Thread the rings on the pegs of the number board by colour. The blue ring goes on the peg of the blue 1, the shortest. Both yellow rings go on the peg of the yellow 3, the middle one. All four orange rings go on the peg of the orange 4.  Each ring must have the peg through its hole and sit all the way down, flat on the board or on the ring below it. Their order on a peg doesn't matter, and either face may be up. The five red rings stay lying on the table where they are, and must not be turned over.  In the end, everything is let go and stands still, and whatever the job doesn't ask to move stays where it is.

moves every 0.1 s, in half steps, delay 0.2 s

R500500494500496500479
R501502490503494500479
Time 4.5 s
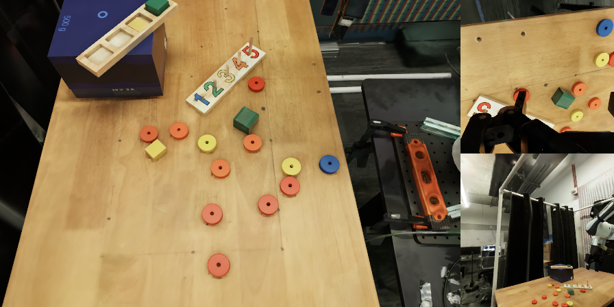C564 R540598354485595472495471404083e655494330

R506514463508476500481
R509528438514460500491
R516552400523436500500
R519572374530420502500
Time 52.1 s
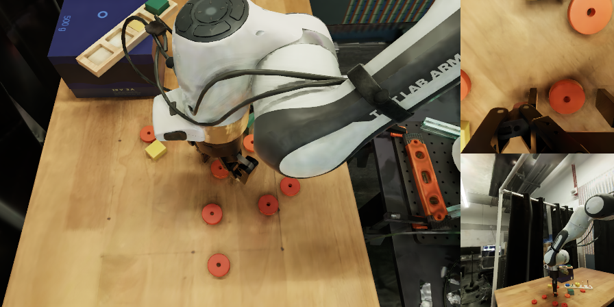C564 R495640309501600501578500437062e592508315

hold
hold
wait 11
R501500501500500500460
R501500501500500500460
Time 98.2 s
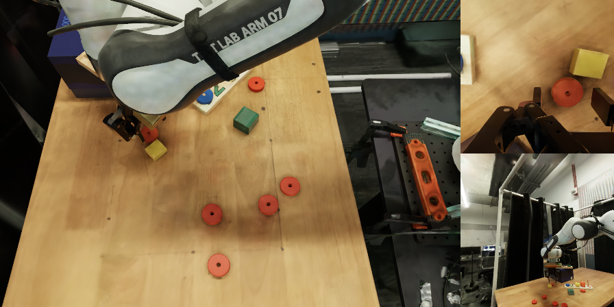C564 R461636329500600498442498418054e573528315

R489510497503506500500
R489504497503506500500
R492504497
R492502497
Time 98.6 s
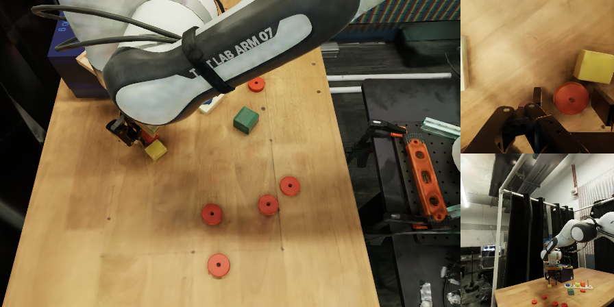C564 R460639329500600498442499419054e571530315

R492502497
R492502497
R492502497
R494502497
R497502497
hold
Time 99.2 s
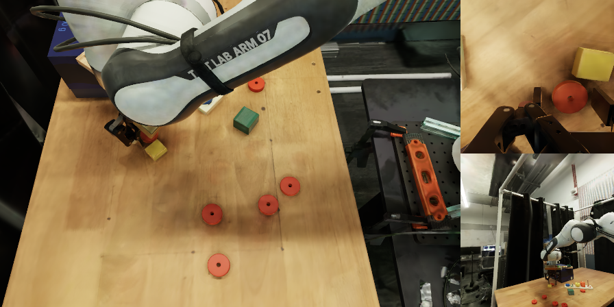C564 R459640329500600499440499420054e571531314

hold
hold
R504498501
R504498501
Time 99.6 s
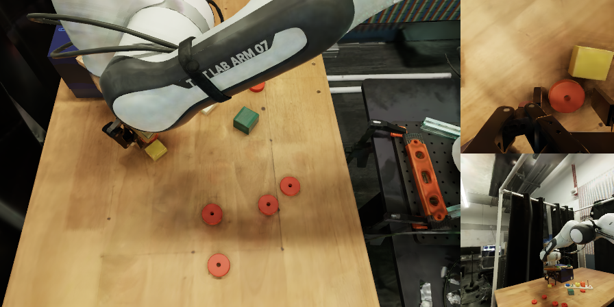C564 R459640328500600500440500420054e570532313

hold
hold
hold
hold
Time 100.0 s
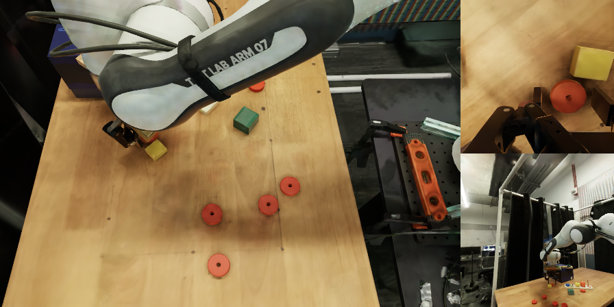C564 R459640328500600500440500420054e570532313

R500498500500498500460
R500498500500498500460
R500498500500498500460
R500500500500498500460
R500500500500500500464
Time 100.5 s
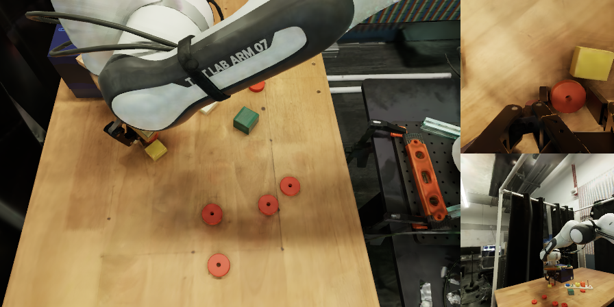C564 R459640328500600500440500420039e570532313

R500500500500500500464
R500500500500500500464
hold
hold
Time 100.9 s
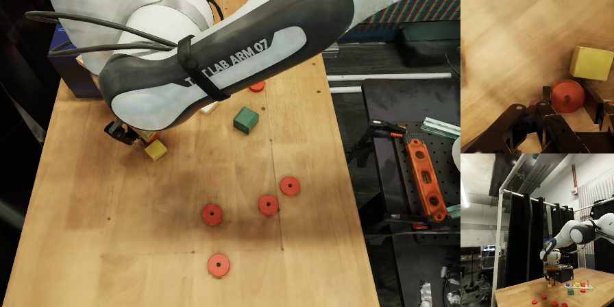C564 R459640328500600500440500420036e571531313

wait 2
R506490500500498500490
R511480503
R520456511500488500490
R530432519500480500490
R547412538500464500490
R563404553500452500490
R586416570499436499490
R603430581500424497490
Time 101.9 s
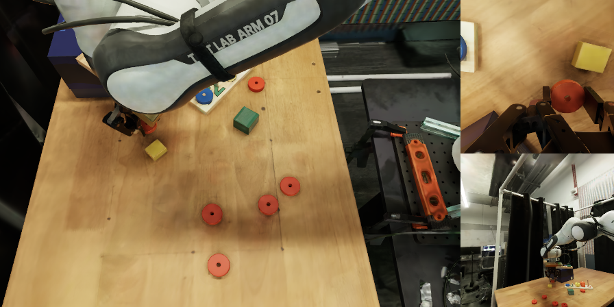C564 R460632331500600500449500414036e573527315

R620456590500412497490
R630476591499402499490
R635490591497396500490
R635496591497392503490
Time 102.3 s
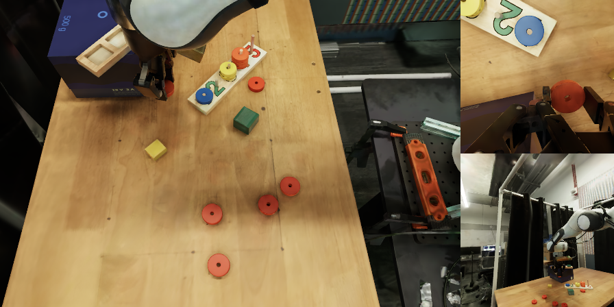C564 R471622345501600501484501401036e581517321

R631498587499394504490
R624496580500398506490
R609496567500410506490
R596494557500418506490
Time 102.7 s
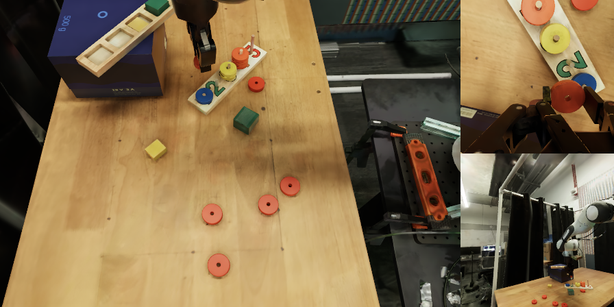C564 R488621361503600500536498407036e591509327

R576496543500434506490
R561496533501446507490
R542498517501462507490
R530500507501474507490
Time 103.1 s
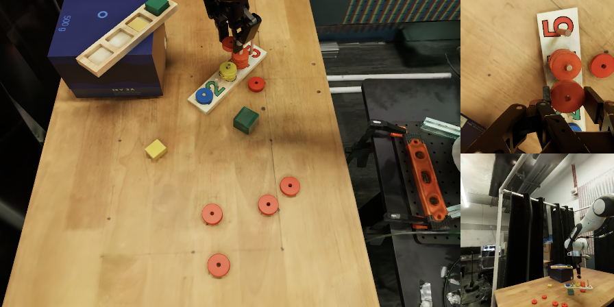C564 R501621372503600499568497427036e598504331

R518512499503484506490
R511522497503490506490
R508528497503494506490
R506528500503496506490
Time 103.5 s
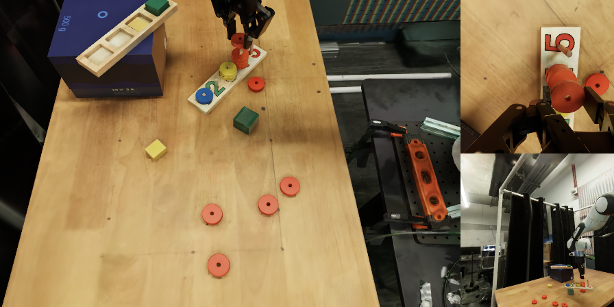C564 R504622374503600499576497435036e601503332

R504522501503496506490
R501516501503496506490
R499510501503496506490
R499508501503496506490
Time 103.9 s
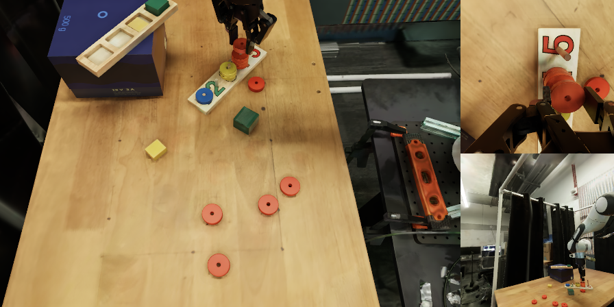C564 R505625373502600499577497436036e601503332

R499508501
R500508503
R501506501
hold
